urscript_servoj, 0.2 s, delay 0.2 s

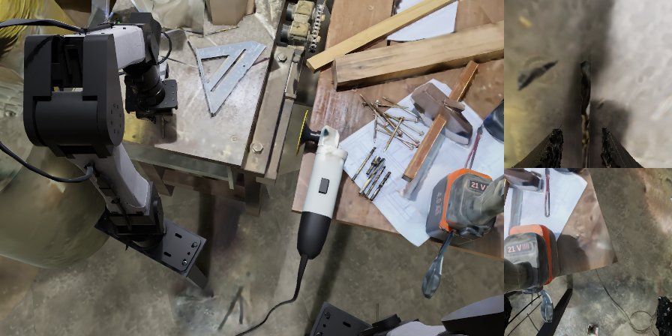R joints -41 90 110 -89 -17 -37, 273 -394 302, 44 2 -90, -1 -100 -2, 94. L joints 28 96 51 -46 0 -6, 229 349 7, -2 -1 -100, 54 -84 0, 28. Camera -70 -31 801, 33 17 -93, 46 -89 0
servoj([-0.7143, 1.5786, 1.9201, -1.5620, -0.3031, -0.6487]) # right
rq_move(0) # right
servoj([0.4811, 1.6797, 0.8897, -0.7991, -0.0045, -0.0985]) # left
rq_move(179) # left

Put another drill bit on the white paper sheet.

servoj([0.4799, 1.6933, 0.8766, -0.7559, -0.0049, -0.0989]) # left
rq_move(177) # left
